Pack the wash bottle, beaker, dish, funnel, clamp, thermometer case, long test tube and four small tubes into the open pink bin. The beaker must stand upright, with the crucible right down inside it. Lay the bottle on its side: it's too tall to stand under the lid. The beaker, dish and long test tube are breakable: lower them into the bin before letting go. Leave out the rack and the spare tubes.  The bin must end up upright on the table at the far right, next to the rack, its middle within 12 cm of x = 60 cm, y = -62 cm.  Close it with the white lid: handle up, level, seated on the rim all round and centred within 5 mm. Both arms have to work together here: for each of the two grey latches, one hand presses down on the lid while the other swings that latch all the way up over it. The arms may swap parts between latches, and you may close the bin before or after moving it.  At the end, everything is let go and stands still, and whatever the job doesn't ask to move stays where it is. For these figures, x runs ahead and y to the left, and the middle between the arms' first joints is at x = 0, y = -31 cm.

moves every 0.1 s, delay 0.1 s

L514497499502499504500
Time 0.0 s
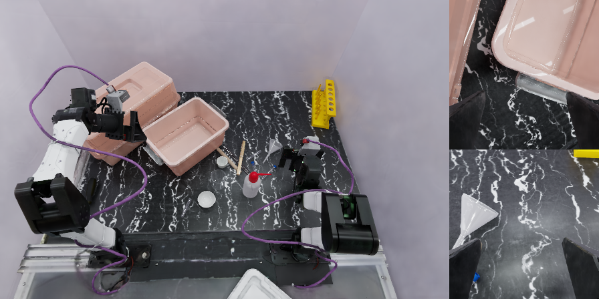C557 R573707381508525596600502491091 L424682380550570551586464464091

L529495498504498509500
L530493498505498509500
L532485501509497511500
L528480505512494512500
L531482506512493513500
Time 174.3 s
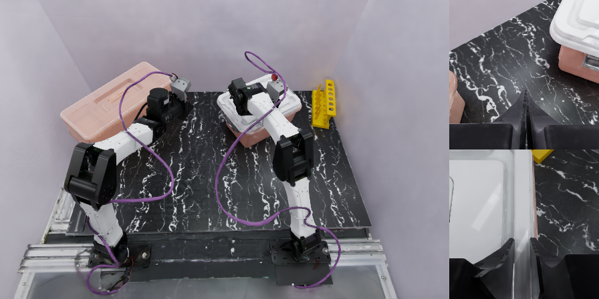C557 R552683411577543546552498415018 L471684420553528580584497446000

R507507492
R507507493498500499490
R507507496
R508507498
R509508500497500499490
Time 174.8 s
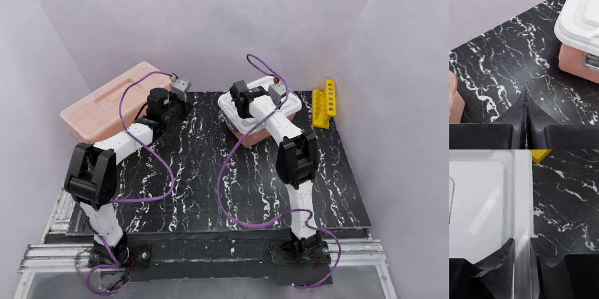C557 R552683410577542547552500415018 L471684420553528580584497446000

R510508501497500499490
R510508503497500499490
R510509504497500499490
R512510504497501500490
R512510504497501501490
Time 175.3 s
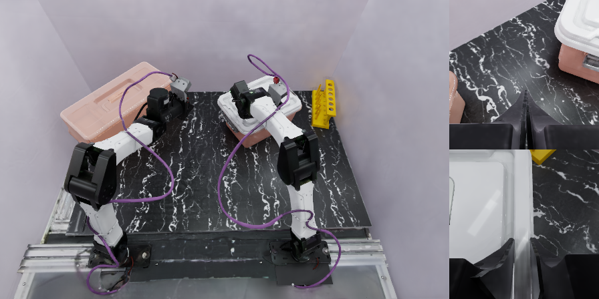C557 R553683410576542549554501416018 L471684420553528580584497446000

R513511504497501502490
R513512504497501502490
R510512503497501503490
R508512502497501503490
R505509502498500503490
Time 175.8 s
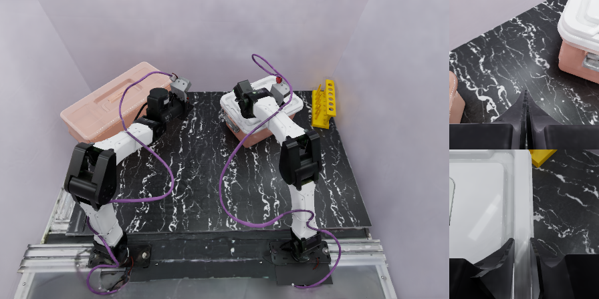C557 R555684411577542548553500415018 L471683420553528580584497446000

R505508502
R505508502
R505507502
R504507502
R504507501
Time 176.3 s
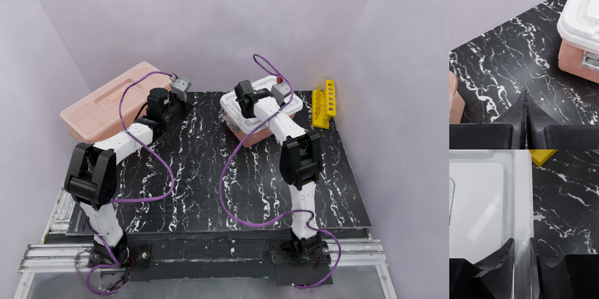C557 R555684412576543549554501416018 L471683420553528580584497446000

R503506499
R502506499
R502506498
R501505498
R501505498
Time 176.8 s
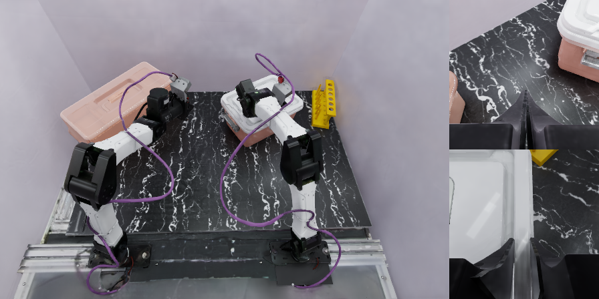C557 R556685412576544548553501415018 L471683420553528580584497446000

R501505498
R501505498
R500504498
R500504498
R500503499
R500503500
R499500501500500500514 L503502497498500496500
R499497502501500500511 L506504494495500491500
R499493502501500500510 L510507490492500485500
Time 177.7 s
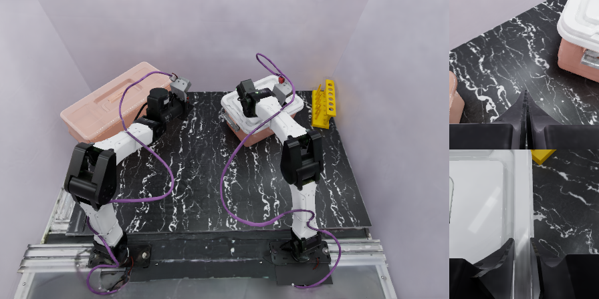C557 R557685412575545548553501415024 L471683420553528580584495446000

R498490502 L512510486489500480500
R496481501 L515513482487501477500
R496472502 L517515480486502475500
R495463503 L518512480487502474500
R495461504502499498500 L519510480487502473500
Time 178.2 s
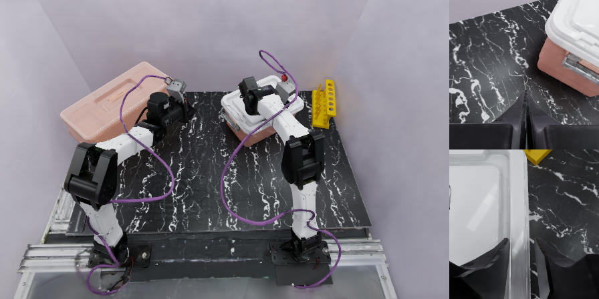C557 R558682412575547547552501415029 L474686416556526578582470451000

R495467502501499497500 L520511479487502473500
R496474501499499497500 L521511478487502473500
R493485503498494497500 L521513478487502473500
R490491506498490498500 L520513479486502473500
R485496511498482500500 L519512479486502473500
